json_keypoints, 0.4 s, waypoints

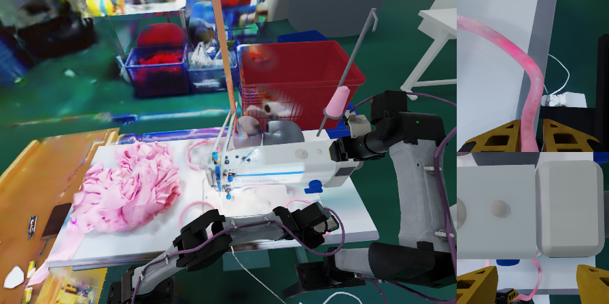R 272 -357 399, 46 0 -89, 0 -100 0, 55. L 113 -299 128, -3 -65 -76, -97 -17 19, 11. Camera -91 11 907, 62 -3 -78, -8 -100 -3
{"right": {"points": [217.6, -356.7, 505.8, 272.3, -319.6, 398.9, 272.4, -394.5, 399.2]}, "left": {"points": [117.1, -221.2, 219.9, 98.3, -301.6, 131.4, 128.5, -296.2, 125.6]}}

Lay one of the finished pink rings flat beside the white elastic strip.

{"right": {"points": [217.8, -356.8, 505.6, 272.4, -319.3, 398.7, 272.5, -394.8, 398.9]}, "left": {"points": [116.7, -219.9, 220.2, 89.6, -300.8, 132.5, 135.6, -292.5, 123.5]}}
